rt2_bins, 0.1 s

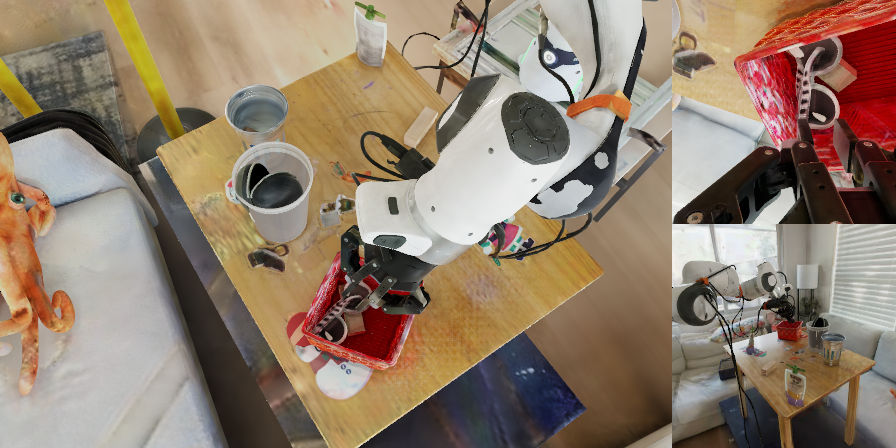R 811 180 109, 38 -19 -90, -8 97 -24, 23. Camera 985 340 775, -30 -35 -89, -75 66 -1

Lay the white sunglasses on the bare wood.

0 129 126 120 128 128 128 188
